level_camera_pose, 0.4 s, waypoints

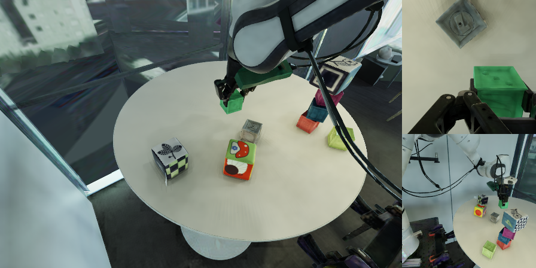R 100 376 505, -3 99 15, -93 3 -37, 50. Camera 504, -1 72 69, 100 1 0
R525594376497599515407503463050

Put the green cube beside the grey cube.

R544595379504599511405500531010
